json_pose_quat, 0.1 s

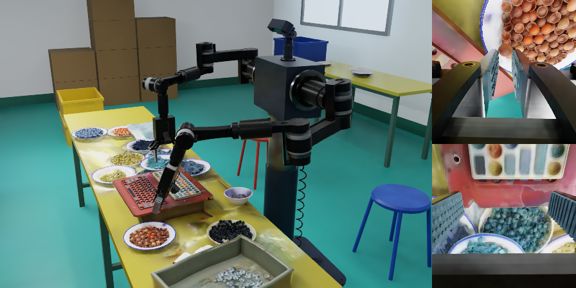R 530 -145 144, 0 -1 -100, 99 12 0, 83. L 658 237 111, 30 -22 -93, 53 85 -3, 14. Camera 945 1677 899, -32 -88 -34, -94 34 0
{"right": {"position": [0.530, -0.145, 0.144], "rotation": [0.002, 0.665, 0.747, -0.004], "gripper": 0.083}, "left": {"position": [0.658, 0.237, 0.111], "rotation": [0.176, 0.267, 0.945, -0.068], "gripper": 0.014}}

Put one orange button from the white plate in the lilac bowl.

{"right": {"rotation": [0.002, 0.665, 0.746, -0.004], "gripper": 0.084}, "left": {"position": [0.593, 0.204, 0.143], "rotation": [0.138, 0.336, 0.928, -0.076], "gripper": 0.012}}
